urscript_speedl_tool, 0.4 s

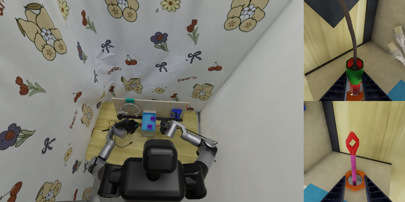R 106 1286 523, -15 89 42, -6 42 -91, 34. L -102 1324 555, 42 74 53, 3 -59 80, 26. Camera 1413, 2 85 52, 100 -2 0

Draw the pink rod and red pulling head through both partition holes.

speedl(in_tool([-0.001, -0.001, 0.014, 0.00, 0.00, 0.00]), a=5) # right
rq_move(171) # right
speedl(in_tool([-0.002, 0.001, 0.001, 0.00, 0.00, 0.00]), a=5) # left
rq_move(255) # left
